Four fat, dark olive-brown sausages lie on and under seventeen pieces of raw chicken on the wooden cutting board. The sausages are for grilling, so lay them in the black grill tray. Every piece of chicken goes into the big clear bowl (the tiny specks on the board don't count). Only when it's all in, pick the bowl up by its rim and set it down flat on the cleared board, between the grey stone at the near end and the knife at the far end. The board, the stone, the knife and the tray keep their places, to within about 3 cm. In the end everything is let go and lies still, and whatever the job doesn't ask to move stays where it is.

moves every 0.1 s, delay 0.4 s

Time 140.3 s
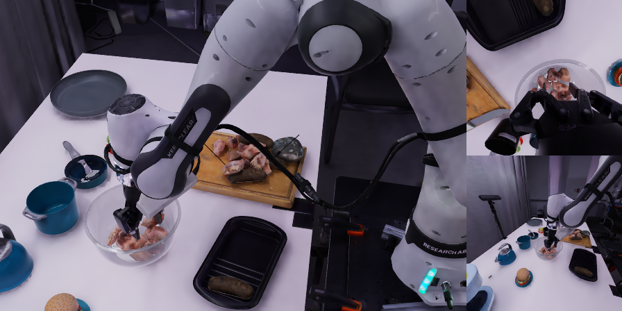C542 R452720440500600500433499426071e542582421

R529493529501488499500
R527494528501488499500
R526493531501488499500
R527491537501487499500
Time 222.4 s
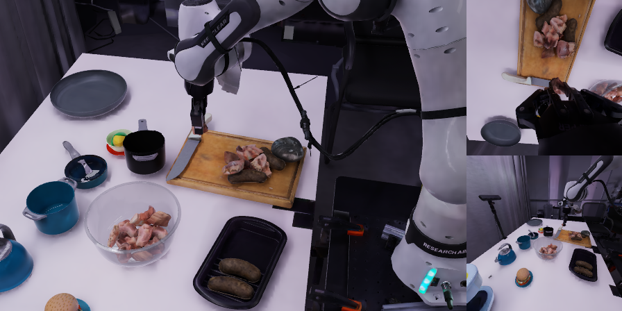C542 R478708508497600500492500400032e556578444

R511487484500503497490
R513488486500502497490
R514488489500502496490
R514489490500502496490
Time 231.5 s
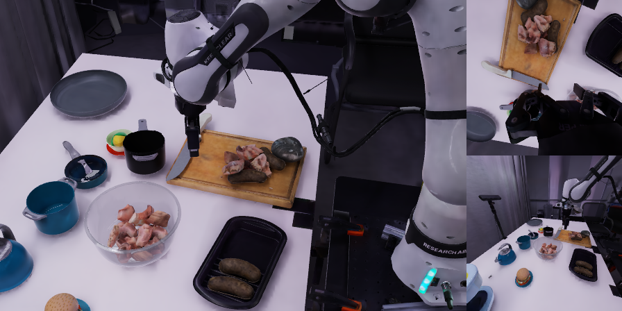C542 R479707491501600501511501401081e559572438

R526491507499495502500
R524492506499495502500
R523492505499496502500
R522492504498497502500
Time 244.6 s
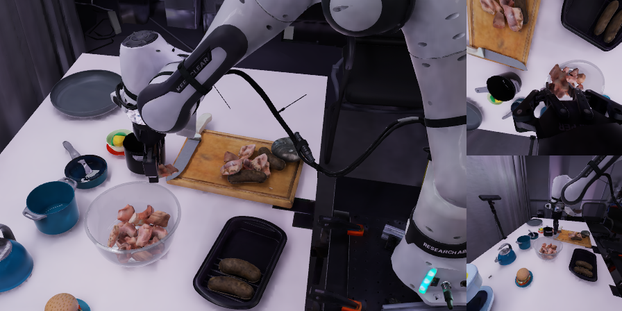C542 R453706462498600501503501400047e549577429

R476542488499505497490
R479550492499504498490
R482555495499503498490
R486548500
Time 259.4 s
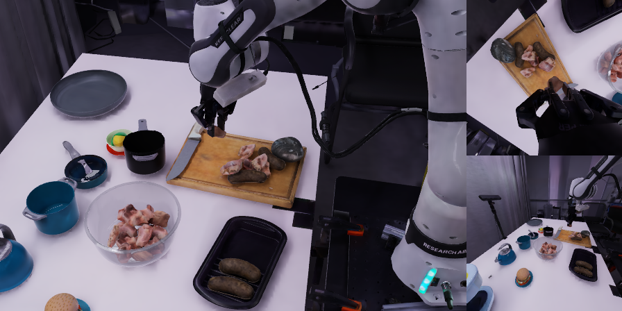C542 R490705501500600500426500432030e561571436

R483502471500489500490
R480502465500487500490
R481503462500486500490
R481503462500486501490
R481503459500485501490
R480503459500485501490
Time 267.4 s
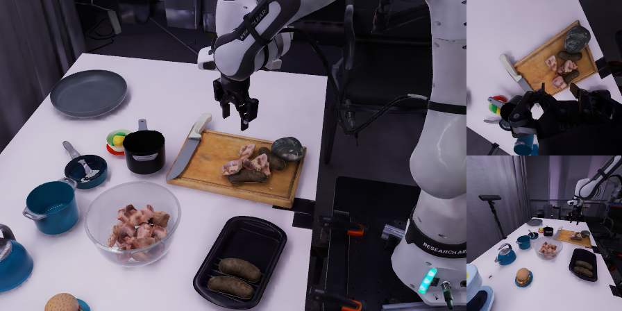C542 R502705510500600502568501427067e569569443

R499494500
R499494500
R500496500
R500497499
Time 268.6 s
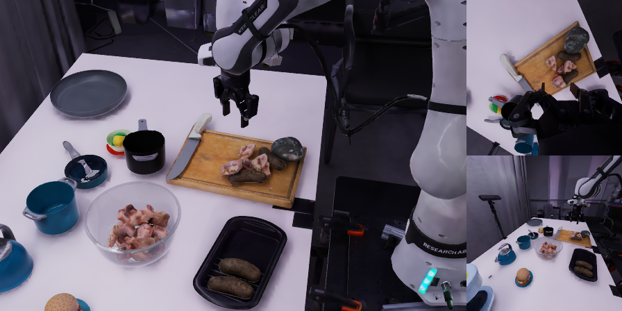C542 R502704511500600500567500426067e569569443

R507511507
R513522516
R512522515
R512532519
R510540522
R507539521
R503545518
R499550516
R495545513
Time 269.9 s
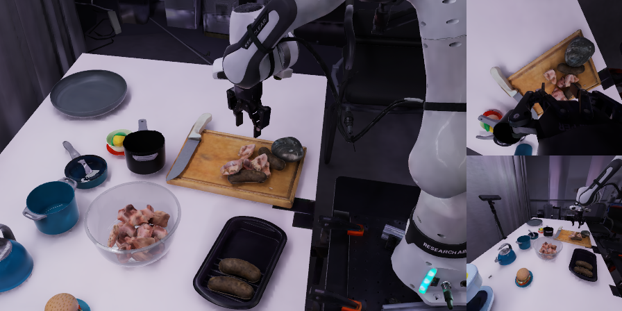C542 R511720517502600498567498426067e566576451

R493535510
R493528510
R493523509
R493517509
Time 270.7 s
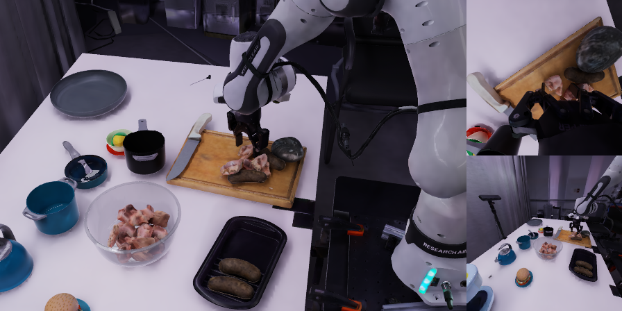C542 R511736517502600498567497426067e560585458

R495509507502499502460
R496509505501500502460
R499509502500500500460
R500509500500500500460
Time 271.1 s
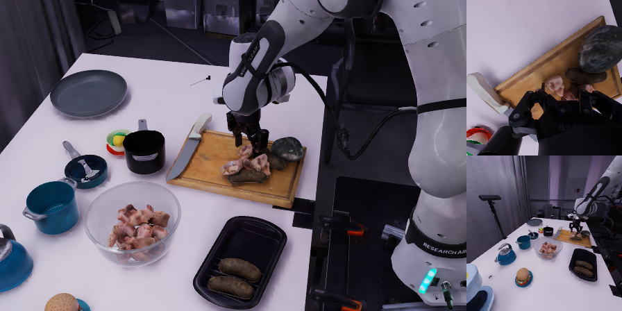C542 R510736518501600499567498426064e560586459

R502511500500500500460
R503513500500500500463
R502514500500500500466
R502514501500500500467
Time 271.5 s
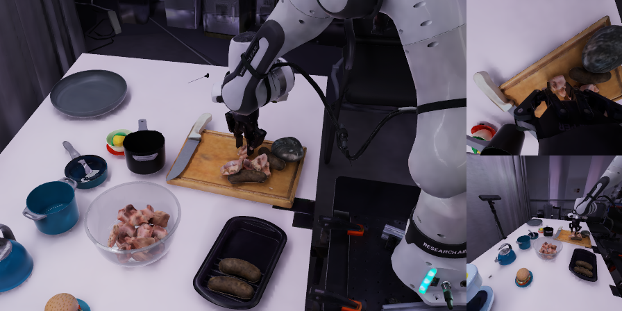C542 R508735519500600500568500426038e560586459

R502514501500500500468
R502514501500500500469
R502514501500500500470
R502514501
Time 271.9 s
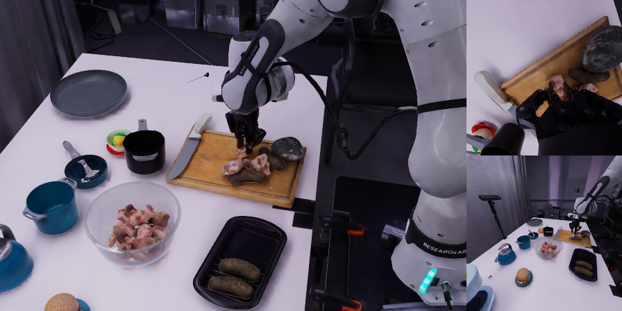C542 R509735519500600500568500426031e560585458

R502514501
R502514501
R502514501
R502507501
R502499501
R502483501
R502468501
R500450495499500499474
R499435489498500499479
R488432472498500499485
R477434457499500499488
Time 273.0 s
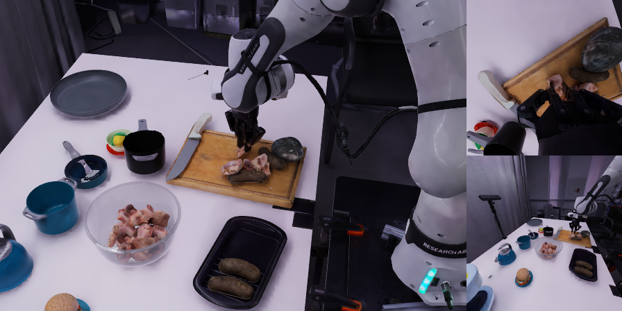C542 R508732520499600501568502426022e561583457

R473450447499501499488
R473466443499502498489
R478478448499502498490
R487486461499503498490
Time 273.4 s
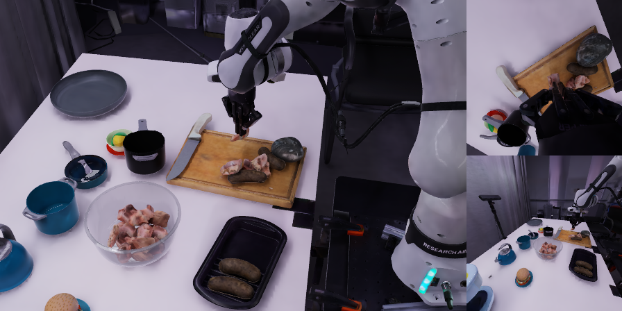C542 R503716519498600501569502427012e564577451

R492488469500503497490
R495488474500503497490
R495487475500503497490
R496487476500502498490
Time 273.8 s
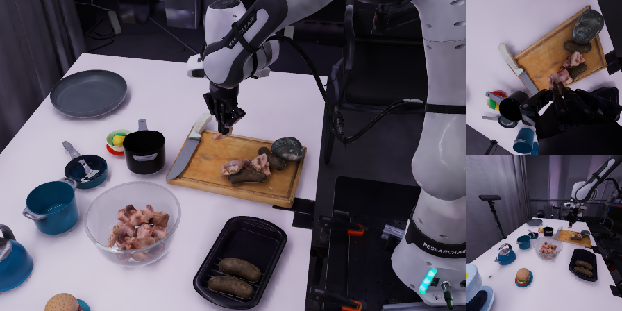C542 R492709505498600500569502428011e564572444

R497487479500502498490
R500488482500502497490
R502488483500503497490
R502489484500503497490
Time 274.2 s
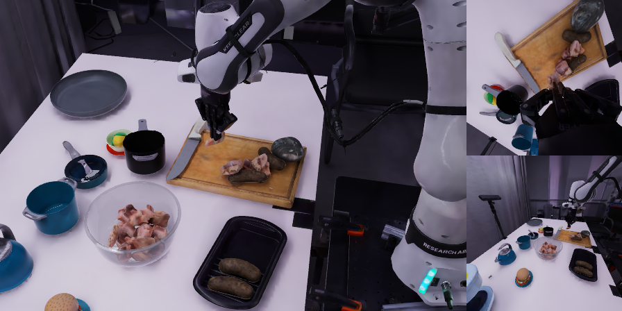C542 R488708500498600500569501428011e563572442

R501488485501502498490
R501489485501502498490
R502489487501502498490
R504490489501502497490
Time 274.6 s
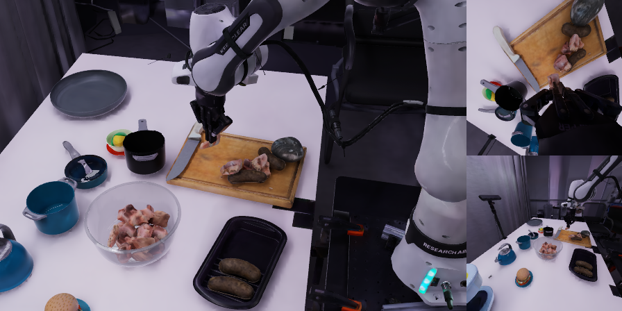C542 R486708497498600499569501427011e563571441

R506490491501502497490
R507491492501502497490
R508491493500503497490
R508491493500503498490
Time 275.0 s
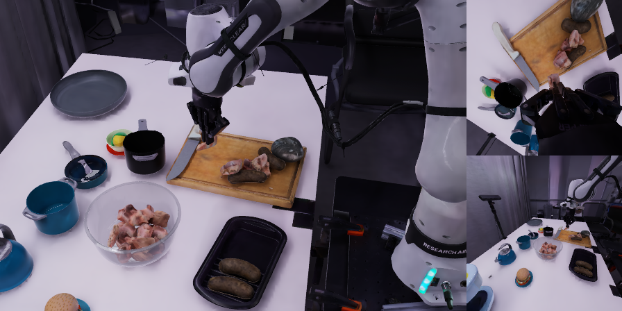C542 R484707495498600499569501428011e563571440

R506491494
R505493495
R504496496
R502499498
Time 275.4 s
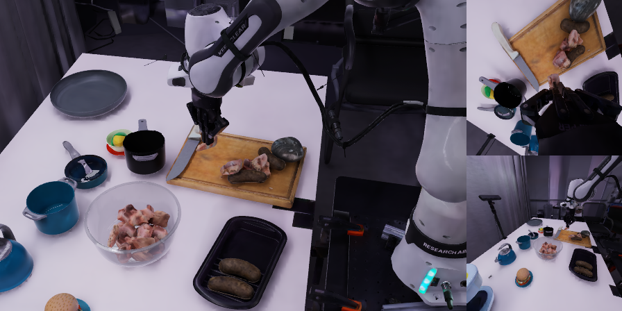C542 R485706494499600499568500427011e563571440

hold
R500502501
R499502501
R498502502
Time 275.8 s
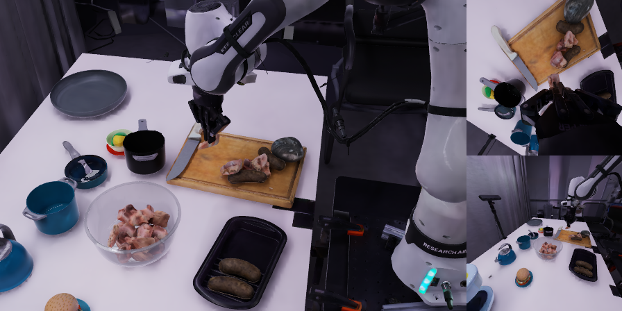C542 R486704493500600500567500426011e565569438

R498502502
R498502502
R498502502
R498502502
R498502502
R498502502
R498502502
R498502502
R498501502
R498501502
R497500502
R498500501
hold
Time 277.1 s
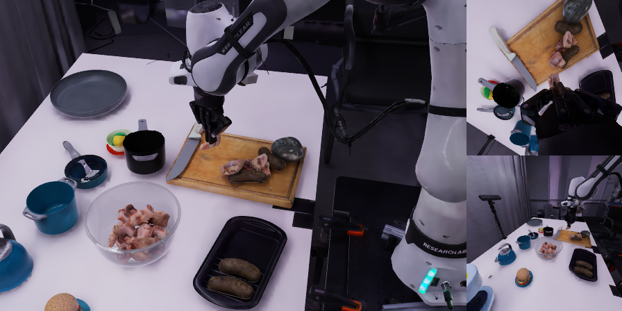C542 R487705493500600499567500426010e565569438

hold
hold
hold
R490500488
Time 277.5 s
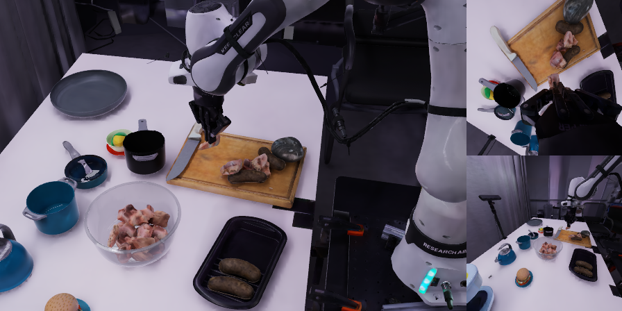C542 R486705493500600500567500426010e564569438

R481500476
R479500474
R474500469
R472500468
R470500467
R468500466
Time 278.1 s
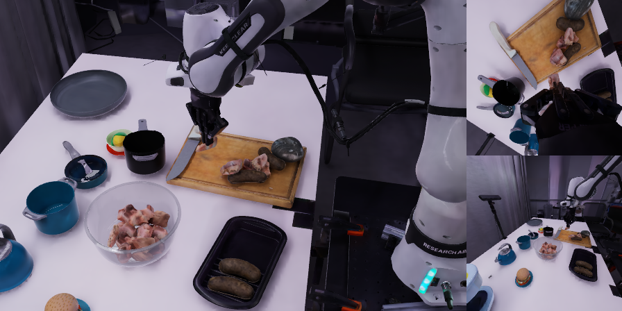C542 R483705489499600499568500427010e563570438

R468501465
R469501466
R470501466501502497490
R470501466501502497490
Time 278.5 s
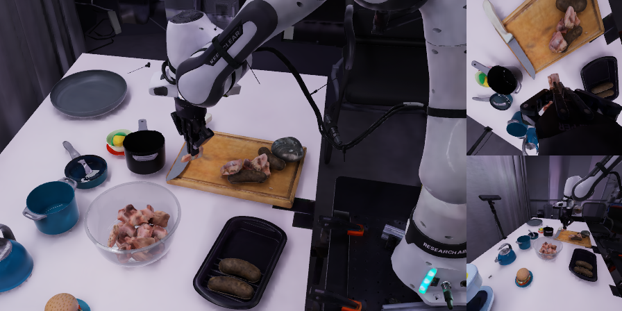C542 R474705479498600499568501427010e561571435

R471500466501502497491
R471500465500502497491
R471500465500502497491
R471500466501502497491
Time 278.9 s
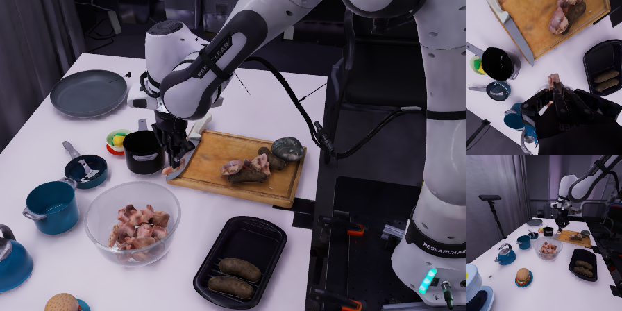C542 R464705468497600500568502427010e556572433

R471501466501501497491
R470501466501501496491
R471501466501502496491
R470506467501502497491
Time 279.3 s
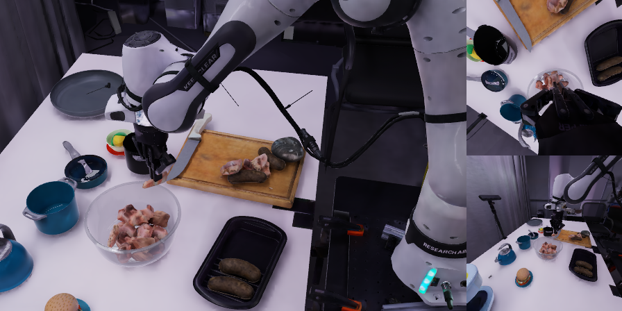C542 R454705457497600499568502427010e552575431

R470511468501502497491
R472515469501502497491
R476525474501502497491
R479534479501501497491
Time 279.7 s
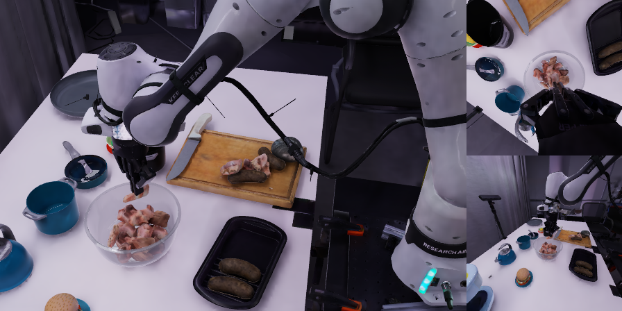C542 R445705446497600499568501427010e547578428

R483539483501501497491
R487544490502501497491
R489547495502502498491
R492539499
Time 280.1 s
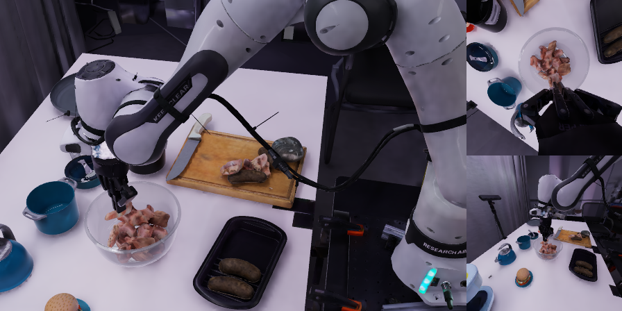C542 R437711437498600499568501427010e540584427

R494530502
R495517504503501500491
R496508504503501500491
R496507503503501500516
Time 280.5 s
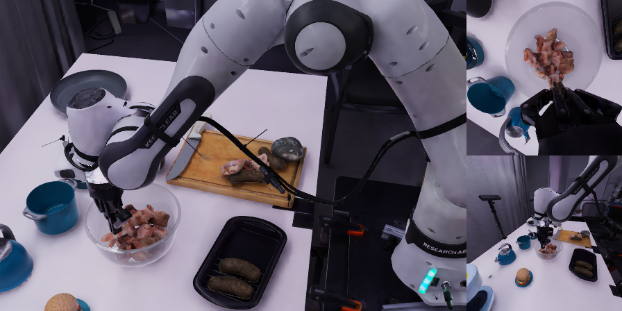C542 R435724433500600498568498427010e535592427

R497507503503501500516
R497507503503501500515
R497506503503501500506
R498503502
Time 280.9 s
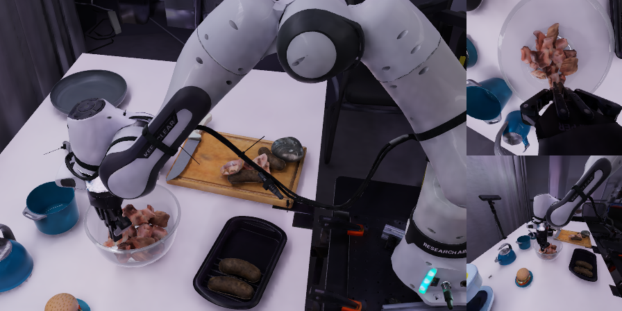C542 R435726433500600498568498427010e533595427

R498500501
R499499501
hold
hold
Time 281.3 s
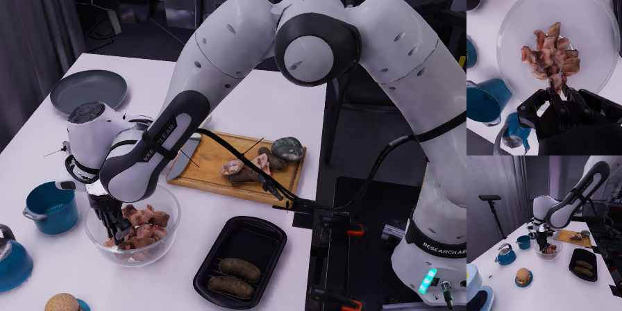C542 R434728434500600499567499426025e532596427

hold
hold
R501484501
R502469502
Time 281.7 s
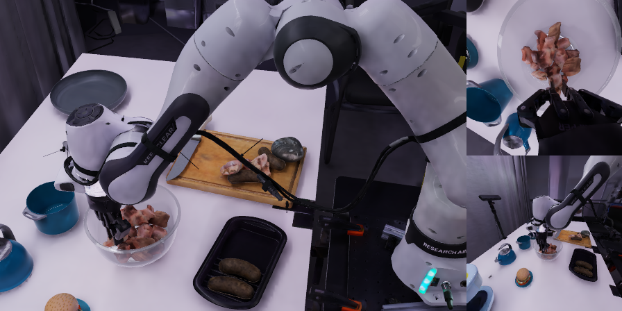C542 R434728434500600501567500426025e532596426

R514451510500500500538
R527437518499501499538
R543444525499501498536
R555456526498501497526
R561470523497499496516
R553482511496499496507
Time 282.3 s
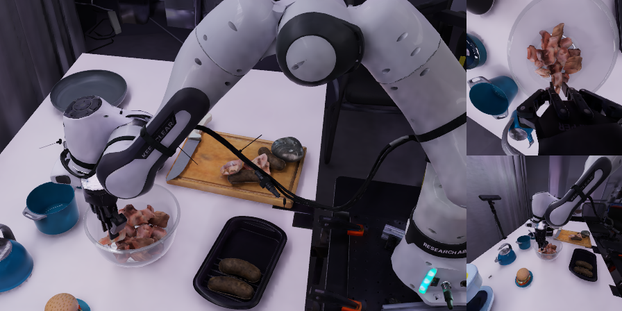C542 R432720437497600502566503425037e535592426

R551488510496498497500
R550491511496498498500
R552492515497498499500
R544492511497499499500
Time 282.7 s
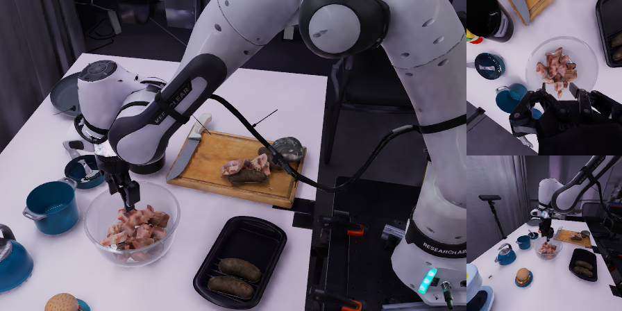C542 R442710448498600503564504423063e542583428

R545491513497499499500
R546491515497499500500
R550491519497499500500
R543491514497498500500
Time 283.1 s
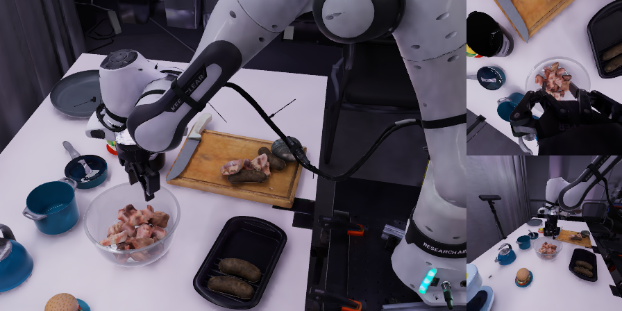C542 R451709455500600503563503423063e548578430

R545491514497498500500
R546491514497499500500
R549491517
R542492512
